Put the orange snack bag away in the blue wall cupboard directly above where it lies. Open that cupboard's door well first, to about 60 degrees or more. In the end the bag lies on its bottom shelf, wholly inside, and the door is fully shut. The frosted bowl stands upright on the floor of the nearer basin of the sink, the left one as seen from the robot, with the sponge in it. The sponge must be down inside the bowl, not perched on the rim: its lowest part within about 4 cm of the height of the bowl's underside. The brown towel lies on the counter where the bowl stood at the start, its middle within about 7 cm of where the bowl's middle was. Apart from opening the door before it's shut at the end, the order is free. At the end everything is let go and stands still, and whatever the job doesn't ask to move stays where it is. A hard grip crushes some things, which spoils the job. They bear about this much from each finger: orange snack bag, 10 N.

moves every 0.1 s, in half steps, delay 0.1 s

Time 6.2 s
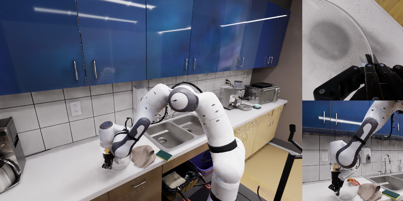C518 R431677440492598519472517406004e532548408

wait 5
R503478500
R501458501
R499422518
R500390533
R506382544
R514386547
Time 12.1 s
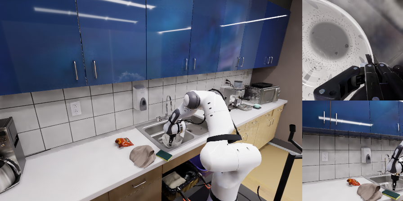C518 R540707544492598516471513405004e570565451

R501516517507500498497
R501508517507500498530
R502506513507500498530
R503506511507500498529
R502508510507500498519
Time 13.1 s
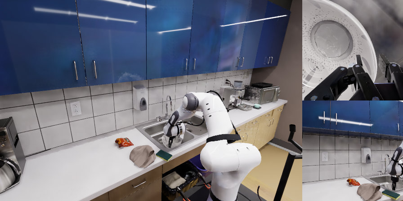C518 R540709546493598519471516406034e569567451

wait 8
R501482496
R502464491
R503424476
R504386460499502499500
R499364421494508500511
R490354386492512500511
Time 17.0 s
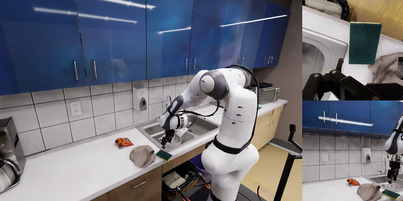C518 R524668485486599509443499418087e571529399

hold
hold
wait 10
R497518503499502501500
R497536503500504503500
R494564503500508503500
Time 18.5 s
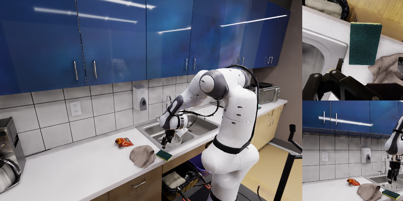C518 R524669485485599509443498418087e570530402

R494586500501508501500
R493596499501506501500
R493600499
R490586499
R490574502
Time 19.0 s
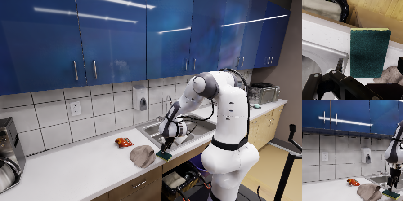C518 R524685485484598510440499420087e567534413

R489554506
R486542509
R486524509
R488512508
R490504505
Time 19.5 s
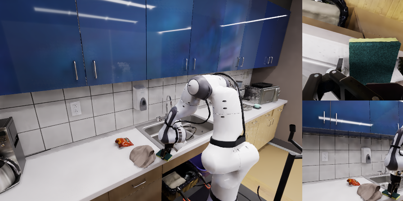C518 R523693485484598510439498421087e564539422

R492500503
R492498503500498500460
R494498503500500500460
R497500503500500500460
R500502500499500499460
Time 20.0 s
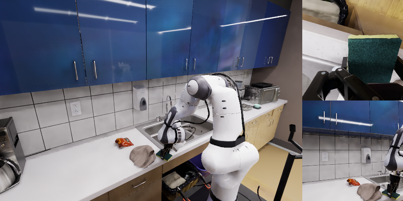C518 R522693486484598510440499420066e564539422

R506498497499500499460
R500500500500500500500
hold
hold
R500500500500500500514
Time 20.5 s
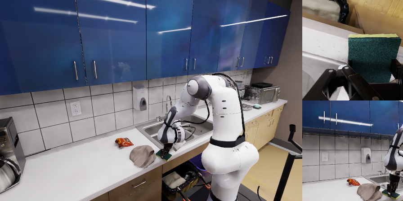C518 R522692487484598511440499420060e564539422

R507486501500500500460
R514474502500500500460
R528454520500500500460
R540436534500500500460
R547434546499500499460
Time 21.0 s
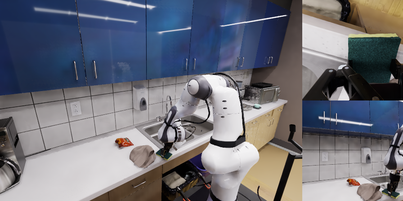C518 R523689490483598512440500420060e565538421

R546440553497500500460
R534458534
R523474516
R514488499
R511492491
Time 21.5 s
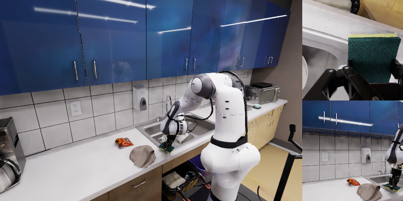C518 R528683497483598513440500420060e569536418

R509492490
R509492490
R510490492
R508490497
R507492498
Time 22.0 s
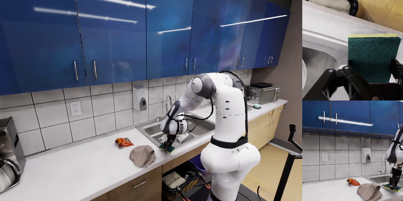C518 R529682496483598511440499420060e569536417

R504496498
R503500497
R503504497
R503504497
R503504497
R501504496
hold
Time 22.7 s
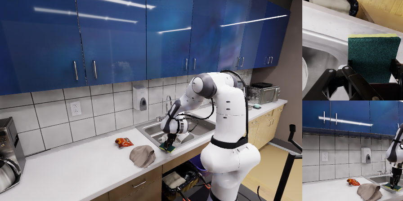C518 R529682496483598511440498420060e569535417

hold
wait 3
R505496521
R512494541
R525490585
R536490624
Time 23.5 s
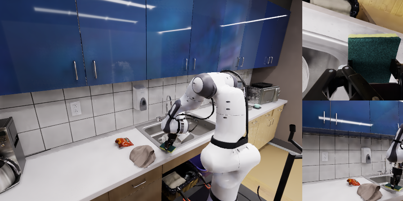C518 R531681499483598512439499420060e570536418

R540504658
R544520678
R541540686
R537556688
R533572687
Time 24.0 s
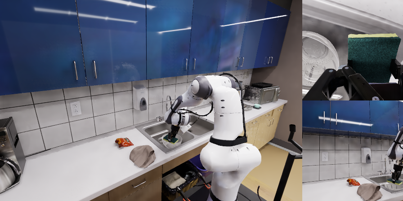C518 R540679526483598513439500421060e572543430

R530584687
R530600681497498497490
R531612677
R530634652
R527652628
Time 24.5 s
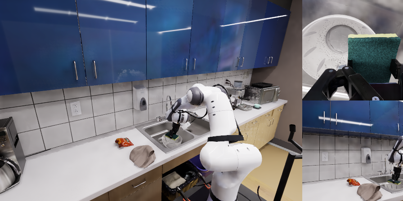C518 R547694556483598512439499421060e573565449

R516654590
R506648562
R501624541
R497602533
R497578530
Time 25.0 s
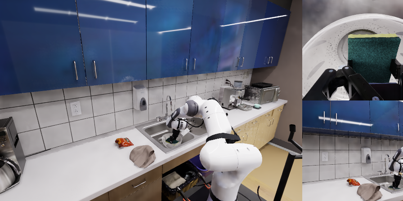C518 R549715563482598510439497421060e573584459

R496562526
R498544523
R498532520
R501524517503500497519
R501522514501500496519
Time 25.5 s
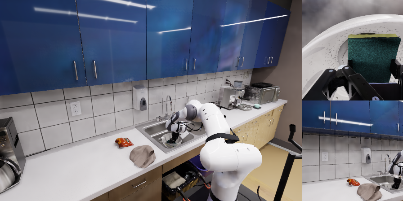C518 R548720565482598510439497421060e573590461

R501522511501500496519
R501522511501500496513
R500520508
R502516507
R502508504
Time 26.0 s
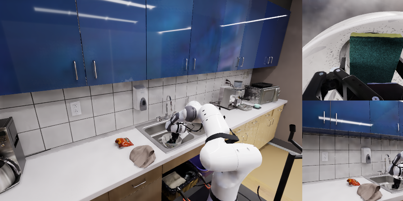C518 R548722566484598511440499420079e573592461

hold
hold
R501494499
R501496499
R501498496
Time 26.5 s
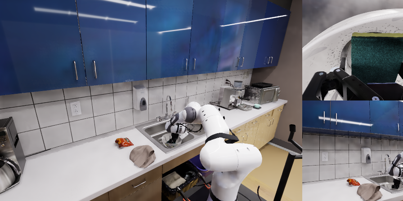C518 R548723566484598511439499421079e572593462

R501498496
R501498496
R501498496
R501498496
R501498496
R501498496
R501498496
R501498496
R501498496
R501498496
R500498497
R500498497
R500496497
R500498497
R500498497
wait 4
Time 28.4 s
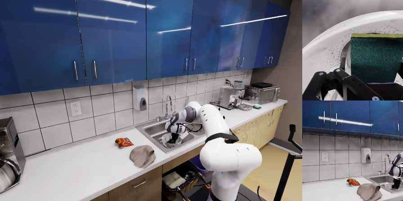C518 R548722566484598511439499421079e572591461

hold
R501478499
R501458499
R504410496
R507372493
R497340476499498504500
R490326458500498508500
R468330431504498517500
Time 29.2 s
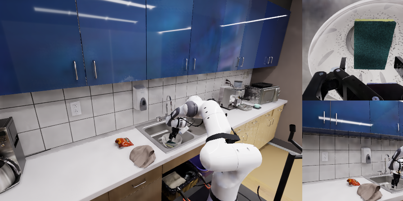C518 R548701568484598514440502420079e574577456

R448338409507498525500
R436346395510494531493
R434350394514492532493
R436352395516492530491
R439352398517494526500
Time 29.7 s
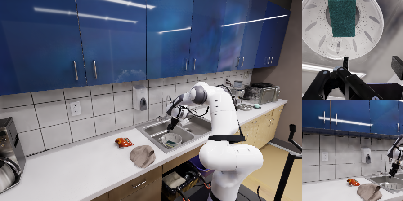C518 R536672554467593519440495420072e577553441

R437350402518494525494
R438350405518494525500
R436348410519496523494
R439350412519496523500
R438350414521496522493
